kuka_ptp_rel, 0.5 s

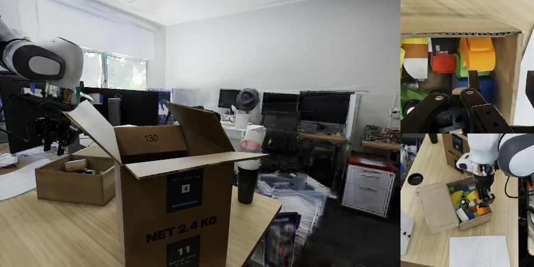R joints 12 -7 6 -145 21 135 -26, 397 177 166, -13 20 -97, -49 84 24, 43. Camera 136 -593 382, 80 57 -20, 59 -81 5

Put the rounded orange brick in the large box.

PTP_REL {A1 0.82, A2 3.45, A3 -0.07, A4 -0.60, A5 1.18, A6 4.13, A7 -1.10}
GRIP(43.6)
